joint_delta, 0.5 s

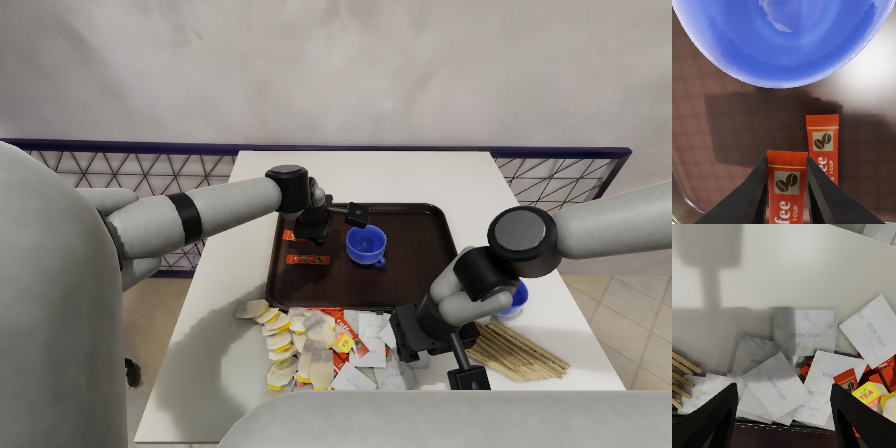R joints 50 143 70 -149 -8 -23 -47, 286 -72 91, -1 9 -100, -25 96 9, 58. L joints -44 32 -60 -90 -19 34 -57, 551 91 55, 16 -13 -98, -97 13 -18, 24. Torso joints 602. Base. Camera 65 60 598, 70 0 -72, 0 -100 0

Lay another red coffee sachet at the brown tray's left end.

R522634580506446495533501 L549447535555478522520514 B500500500
